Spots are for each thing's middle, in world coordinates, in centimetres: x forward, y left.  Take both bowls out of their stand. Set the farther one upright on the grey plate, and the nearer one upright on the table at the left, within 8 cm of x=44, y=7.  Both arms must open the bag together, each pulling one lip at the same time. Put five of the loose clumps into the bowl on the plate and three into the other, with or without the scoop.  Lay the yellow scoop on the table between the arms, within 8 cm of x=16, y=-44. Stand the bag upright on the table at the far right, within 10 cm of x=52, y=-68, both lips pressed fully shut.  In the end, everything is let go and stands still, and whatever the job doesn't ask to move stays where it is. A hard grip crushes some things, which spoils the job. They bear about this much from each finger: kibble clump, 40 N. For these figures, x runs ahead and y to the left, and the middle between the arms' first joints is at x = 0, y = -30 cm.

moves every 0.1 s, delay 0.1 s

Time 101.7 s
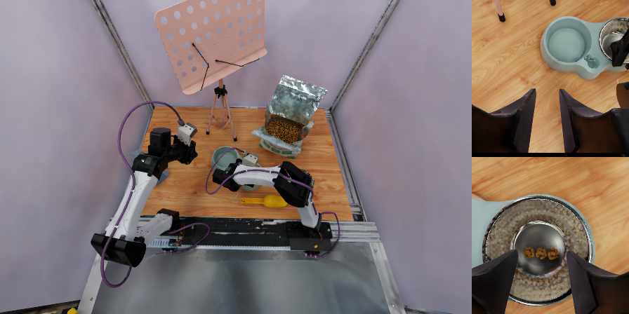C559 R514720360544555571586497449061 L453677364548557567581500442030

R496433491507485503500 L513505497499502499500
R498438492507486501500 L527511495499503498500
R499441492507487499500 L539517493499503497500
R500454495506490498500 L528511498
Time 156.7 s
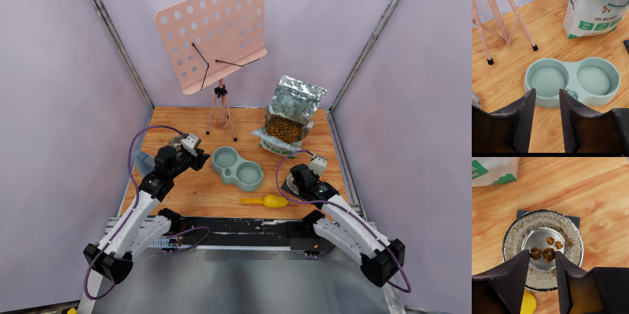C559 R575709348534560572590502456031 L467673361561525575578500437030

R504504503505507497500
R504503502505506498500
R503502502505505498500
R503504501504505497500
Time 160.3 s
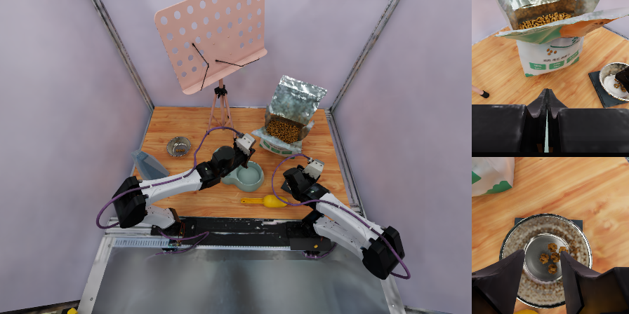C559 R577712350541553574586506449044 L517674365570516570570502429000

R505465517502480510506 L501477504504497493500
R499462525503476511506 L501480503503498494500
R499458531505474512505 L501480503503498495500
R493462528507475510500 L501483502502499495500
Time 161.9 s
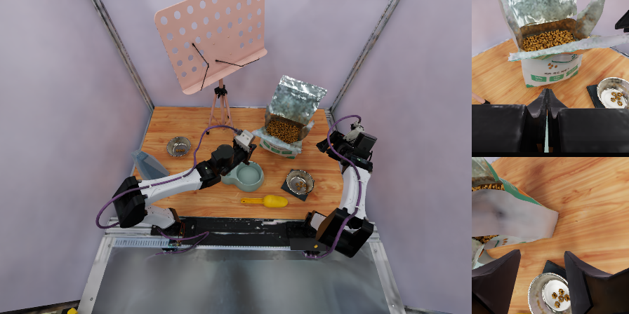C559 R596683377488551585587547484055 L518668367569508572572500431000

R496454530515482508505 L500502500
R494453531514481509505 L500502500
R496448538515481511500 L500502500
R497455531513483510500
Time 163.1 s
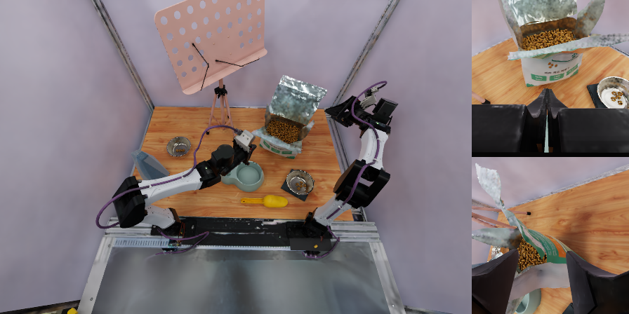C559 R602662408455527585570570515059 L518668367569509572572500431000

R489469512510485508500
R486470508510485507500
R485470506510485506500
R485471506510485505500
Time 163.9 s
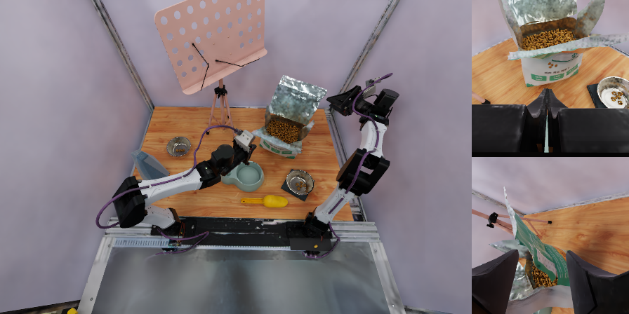C559 R602656419443513581557578527059 L518668367569509572572500431000

R488478501509487503500
R488480498508488501500
R489481496507490500500
R489482493506491499500
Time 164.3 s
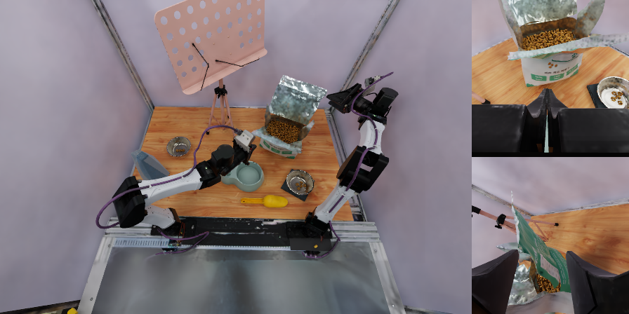C559 R602655421440508579552580531059 L518668367569509572572500431000

R490483493506491498500
R490484493506491498500
R490484493506492498500
R491487493505493498500
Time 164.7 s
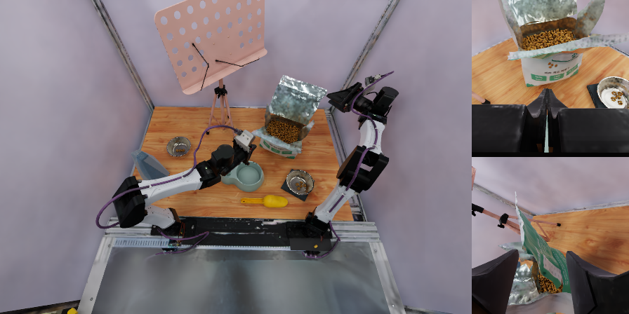C559 R601653421438507578551579534059 L518668367569509572572500431000

R493493495503494499500
R496496496501496499500
R499498498
hold
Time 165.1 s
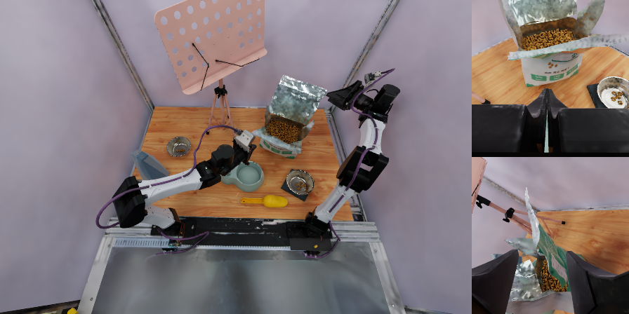C559 R599649419433504574550577540059 L518668367569509572572500431000

R501505501
R501506501
R502506501
R502505501
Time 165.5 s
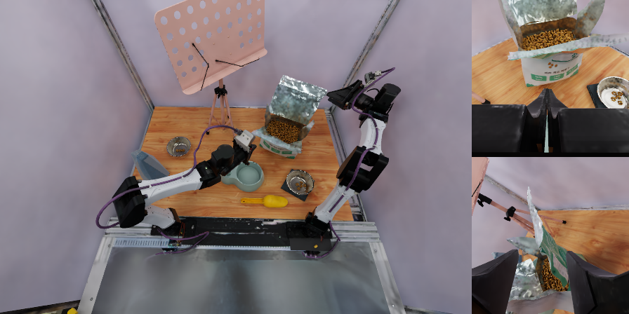C559 R599649419433505574550577541059 L518668367569509572572500431000

R501503501
R501502501
R501501501
R501501501
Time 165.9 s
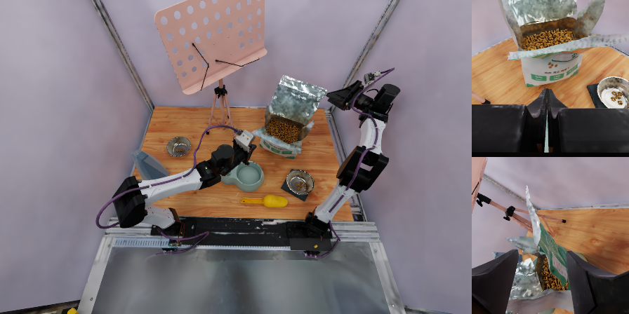C559 R599650419433505574550577540059 L518668367569509572572500431000

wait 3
R491501512 L502494504
R481502523 L504487508
R478501525 L504486508
R481494513505500498491 L505490509
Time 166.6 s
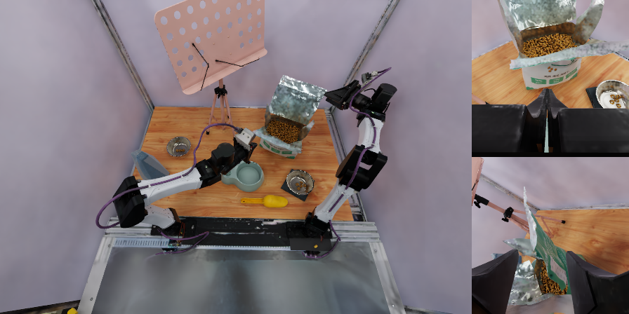C559 R596652422433506574550577539059 L519664367569507572572499431000

R489487497509501495491 L505497510499500503500
R492480483514501491481 L508496514498501504500
R490476474517500488487 L510493516498501504500
R485467465522498483476 L511489520498501504500
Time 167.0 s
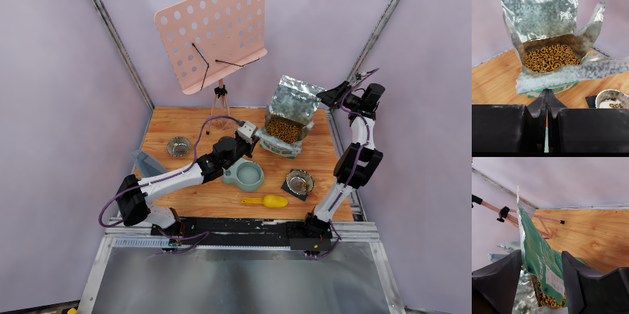C559 R591655425432506573551576540043 L521658371569506572573499431000

R482463460526497480484 L512488522499501503500
R481469458526496478489 L514490524499501503500
R480475457526496477500 L515492526498502504500
R478481457525496476500 L516494528498502504500
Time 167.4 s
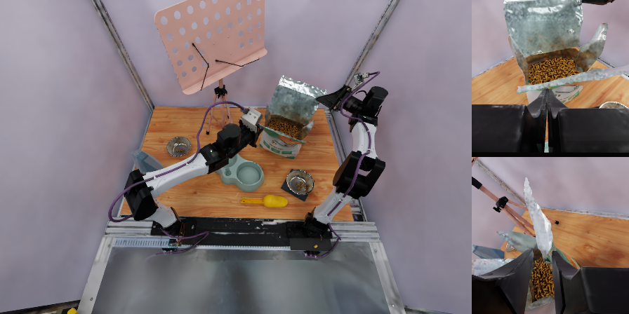C559 R587650415433504574561560552024 L525651378568505573573499432000

R476485456524495475500 L517495530498502504500
R475489457523496475500 L517499529498502504500
R475493458521496476500 L517502529498502504500
R477499461519497478500 L516505527498502504500
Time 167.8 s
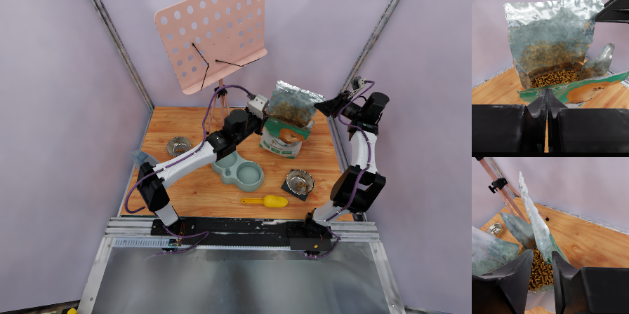C559 R581647404432505573570533563024 L530646388568506573573498432000

R480503465517499479500 L515507526499502504500
R484505471516500483500 L514509522499502504500
R486506475516500486500 L512510520499502504500
R491503483512500491500 L508510513499502503500
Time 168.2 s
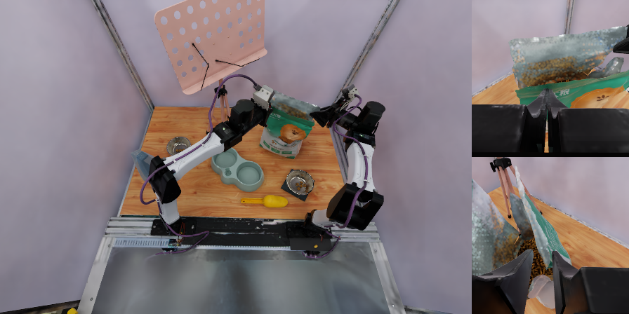C559 R575649394432506573573510567024 L535644396568506573573499432000

R495498491509500494500 L504510507499502503500
R497478496506499496500 L503510506499501503500
R496463496504498497500 L505508508
R495455496503497497500 L506508510
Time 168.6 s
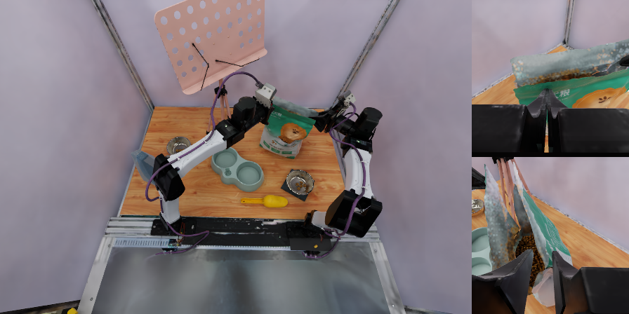C559 R574650391432506573573502568024 L536645398569507572573499431000

R483461503500493495514 L508510515
R470480510494488495514 L509512519499501503500
R470497512491488496510 L508512518499501502500
R470505513489488496512 L507514516498501503500
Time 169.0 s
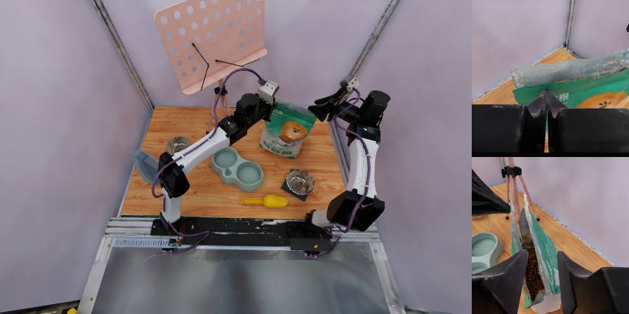C559 R570636393429506570570494572037 L538644401569506572573499431000

R473506510489490495511 L506514513498501503500
R472499509492490494509 L507511512499502502500
R479499503494492496500 L505510509
R484502500494494496512 L502511506
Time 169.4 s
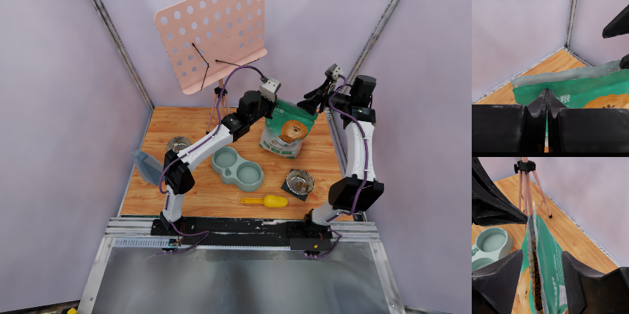C559 R560636400420516558559498581048 L541645406569507572573499431000

R488502500494495497512 L501510503
R486498502496494497508 L501508502
R485498501497494498500 L501509502
R488500499496495498500 L501509502
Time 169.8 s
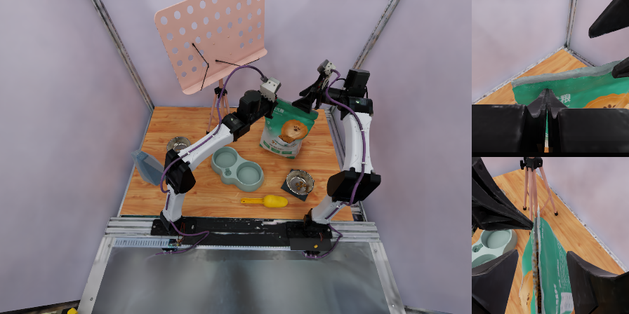C559 R556636402418521553554499584060 L541646406569507572572499431000

R490498499497496498500 L501508502
R490496499498496498500 L501508502
R490497499498496499500 L501507502
R491498498497496499500 L500505501
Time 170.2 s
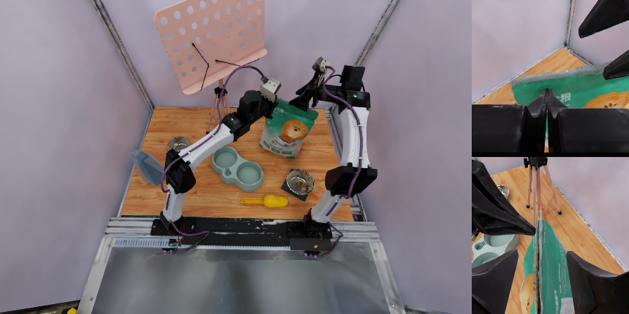C559 R553636403417524549551500586060 L541647407570508571572499430000

R494498497498497500500 L500503501
R496498496 L500503501
R497498495 L499503501
R497497495 L499503501
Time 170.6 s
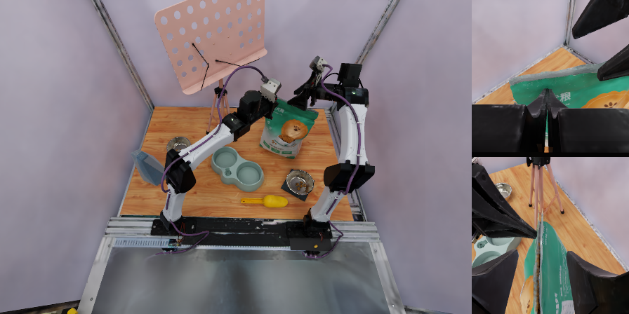C559 R552637404416526547549501587060 L541647407570508571571500430000

R497496495 L499503501
R497496496 L500502501
R498496496 L500503501
R498496496 L500502501
R499496497 L499502501
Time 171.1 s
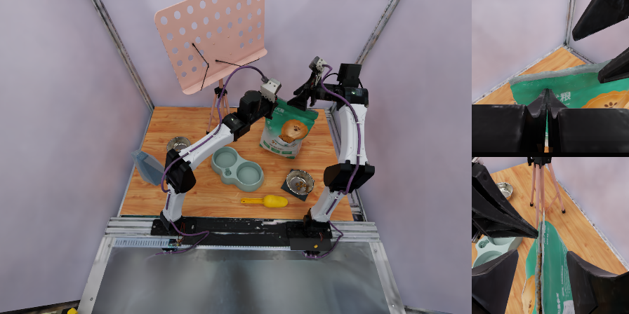C559 R551637403416526547549502587060 L541647407570508571571500430000

R499495497 L499502501
R499495498
R499496498
R499496498
R499498498
R499498498
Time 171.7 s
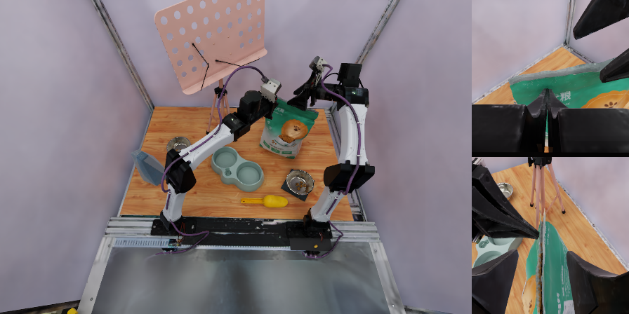C559 R551636403416526547549501587060 L541648407570508571571500430000

R499498498
R499498499
hold
R500508499 L488502490499499501514
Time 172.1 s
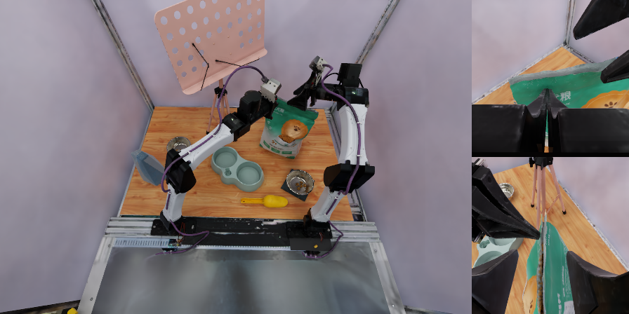C559 R551636403415526546548502587060 L541648407570508571571500430000

R500517499 L477503481498498502510
R500525499 L466501472498498502509
R500518500 L469478474501498498500
R500509502503501499500 L465459472505498494509
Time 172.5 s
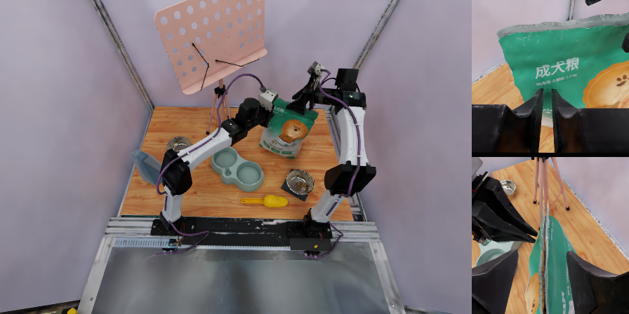C559 R551642402415527545548505588060 L536661403568521570572500430011

R500504503504501499500 L464457471506497493509
R500505502503501499500 L458471468504497495507
R501505501 L468474476504497495500
R501504502 L469475478504497495510
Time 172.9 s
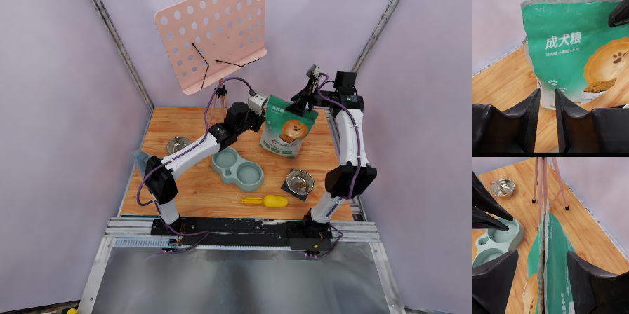C559 R551644402415526546548503588060 L527658397567521571573500431019

R501503502 L468477477503497495510
R501503501 L461484473502497497508
R501503501 L468479477503498496500
R501503501501501500460 L467478476503498496512
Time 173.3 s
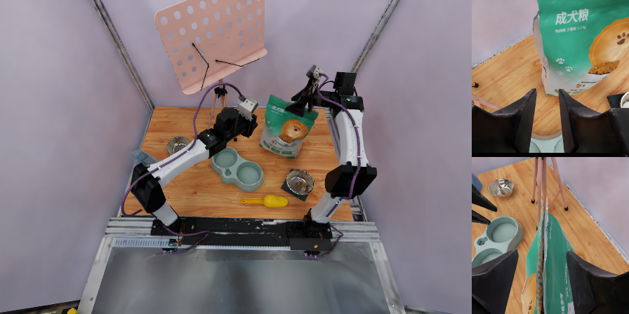C559 R551644402415526546548502588060 L516659390565523573574501433029

R501502501501501500460 L467483475502498497511
R501501501501501500460 L462493471500498499508
R501499501500501500478 L470492475
R501500501500501500484 L470490475500499499510
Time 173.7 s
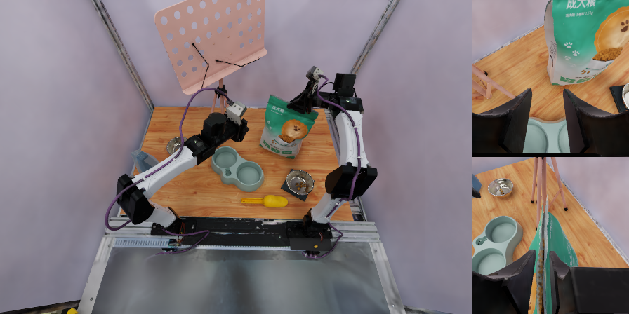C559 R551645402415525546548501588013 L505658384563523574576501435040

R501501501499501500493 L469492473499499499510
R501501501499501500493 L463499470498498500507
R501500501499501500493 L470497474
L470496474499499500500
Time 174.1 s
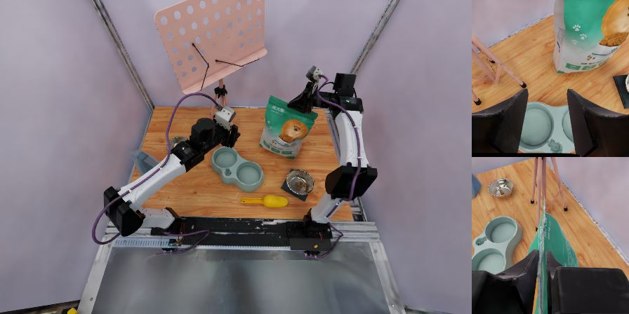C559 R551645402415525546548501588008 L495658378560525576578501438050

L470498474498499500500
L464504471497499501500
L472502474
R502496502500501500493 L472501473498501500500
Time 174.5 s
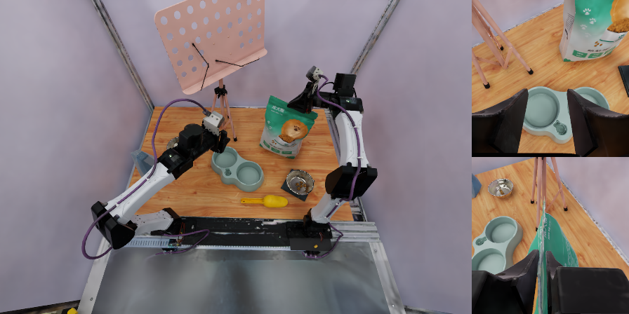C559 R551645402415525546548501588008 L484659372557528578581501441050

R502493502500501501493 L475503474498502501500
R502490503501500502493 L474507474497501502500
R502488503 L476505475497502501500
R502487503 L484503480498502501500
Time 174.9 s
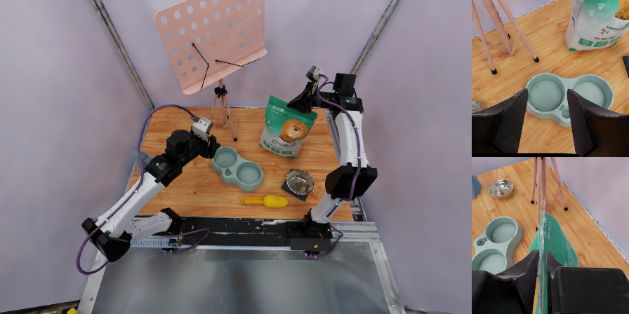C559 R551645402415525547549502587008 L475660367555530578582500443050

R501482503503499503493 L492502486499503500500
R501478503504499503493 L500503489499504500500
R501474503505498504493 L503502492500504500500
R500474502505498504493 L502499493501503499500
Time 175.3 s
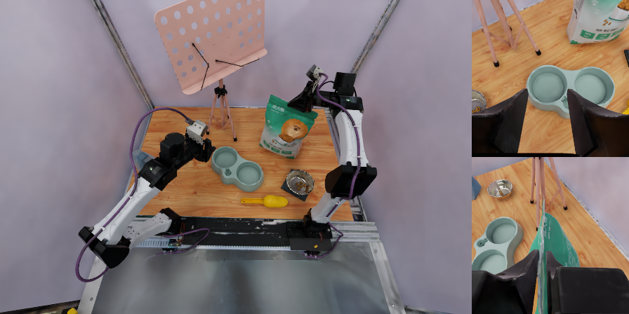C559 R551644403416526548550504586009 L471662364554532578582500443050

R500472500507497504493 L502496494501503499500
R499470498508496504493 L502495494501503499500
R499467498508496505493 L502494495502502499500
R499464499509496505493 L502495496
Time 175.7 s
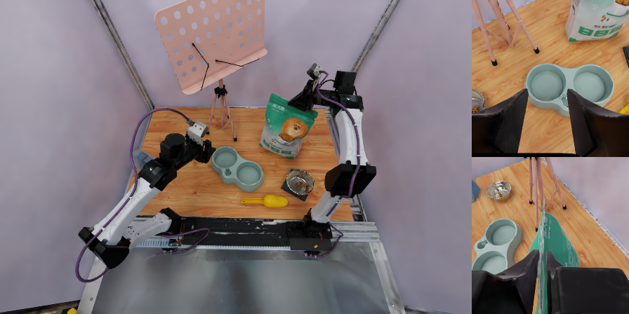C559 R552644404417526549552506585009 L472662363555532577581500442050

R499463497510495505493 L501496498
R498464496511495505493
R497465495511494504493
R497465495512494504493
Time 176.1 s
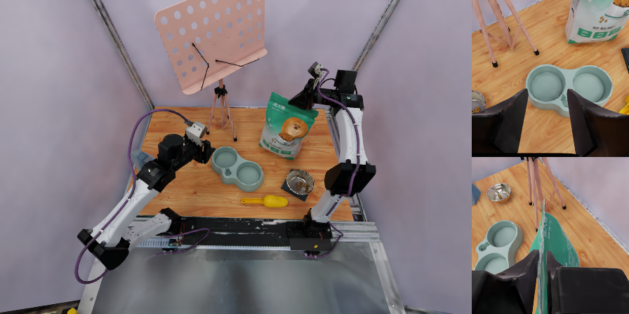C559 R552644405417526549553509584009 L471661363556531577581500441050

R496465494512494503493
R496465494513494503493
R496466494513493503493
R495468495514493502493
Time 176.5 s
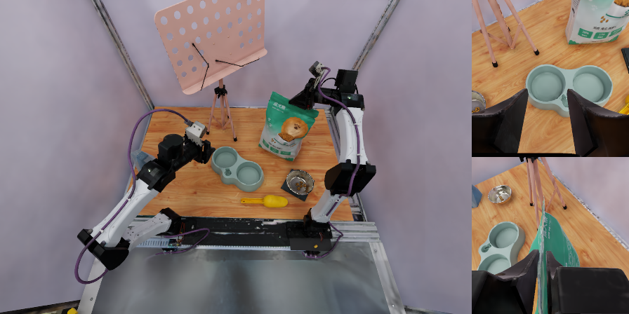C559 R552643405417526550554512583009 L471661363556531577581500441050

R495472495514493501493
R495478496512493501493
R495486497510494500493
R497491498507496500493
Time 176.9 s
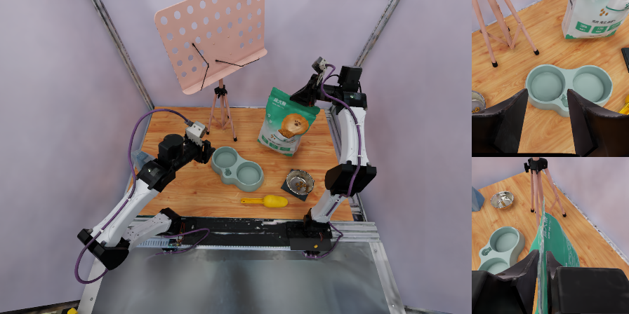C559 R552637405415521549551507586009 L471661363556531577581500441050

R498494499505498499493
R500497500504500499493
R501498500
hold
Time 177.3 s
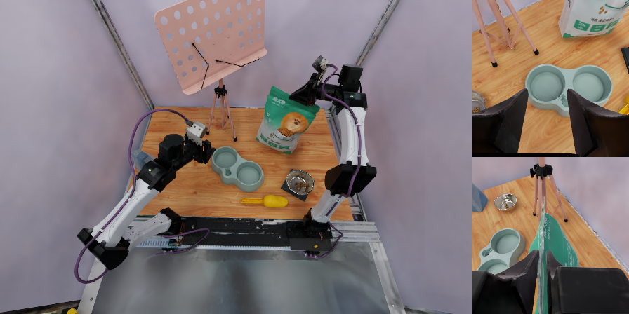C559 R551635404413518546548504588009 L472661363556531577581500441050

hold
hold
R501502499
R501502498
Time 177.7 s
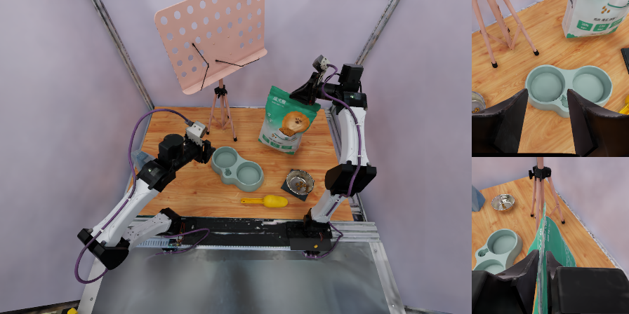C559 R551635405413517547548501588008 L472661363556531577581500441050

R501502498
R501502498
hold
hold
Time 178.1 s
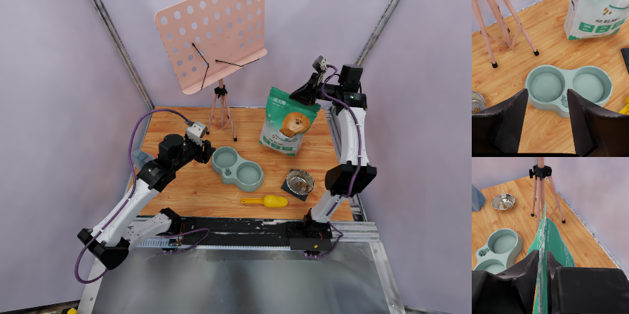C559 R551635404413518547548502588008 L472661363556531577581500441050

hold
R501501501
R501502502
R501503502
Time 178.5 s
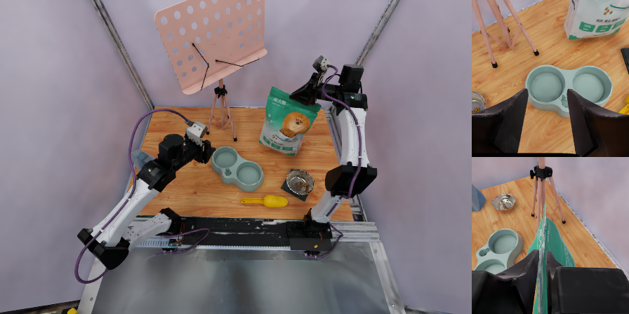C559 R551635404413517547548501588008 L472661363556531577581500441050

R501502502
R501502502
R500502501
R500502501
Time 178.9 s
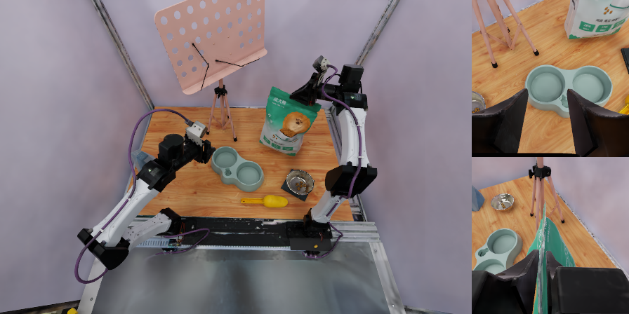C559 R551635404414518548548501587008 L472661363556531577581500441050

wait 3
R501501501
R503501502499501500493
R508501505499503500493
R512501507498505499493
R519501511498509499493
R524501514499511499493
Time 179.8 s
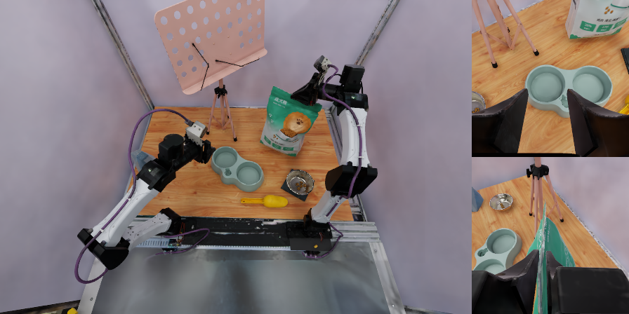C559 R553635405415518549551502586008 L472661363556531577581500441050

R529499518499513498493
R532498520500515498493
R535498523500517498493
R537497526500518498493
